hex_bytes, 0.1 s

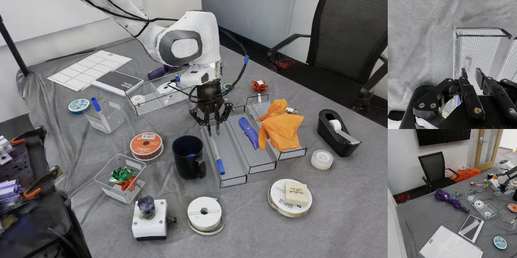R 31 558 613, 8 95 -30, 98 -3 18, 23. Camera 601, -4 66 75, 100 6 0

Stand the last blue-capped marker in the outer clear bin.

8027F3800800800800BCC
